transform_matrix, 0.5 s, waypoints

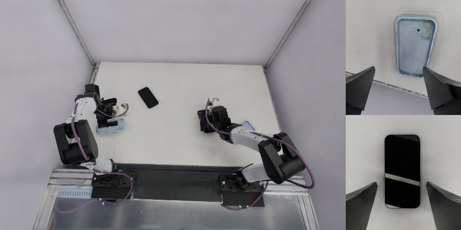R 310 -166 44, 72 20 -66, 25 -97 -2, 90. L 300 372 77, 25 -21 -95, -96 -17 -21, 89. Camera -168 14 949, 49 2 -87, 3 -100 0
right matrix: 0.645 0.249 0.722 0.310 0.148 -0.968 0.202 -0.166 0.749 -0.024 -0.662 0.044; gripper: 0.090
left matrix: 0.114 -0.962 0.246 0.300 -0.963 -0.168 -0.212 0.372 0.246 -0.213 -0.946 0.077; gripper: 0.089

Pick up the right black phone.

right matrix: 0.689 0.250 0.680 0.304 0.175 -0.968 0.180 -0.168 0.704 -0.005 -0.711 0.020
left matrix: 0.277 -0.925 0.261 0.303 -0.926 -0.329 -0.183 0.354 0.255 -0.191 -0.948 0.086; gripper: 0.090
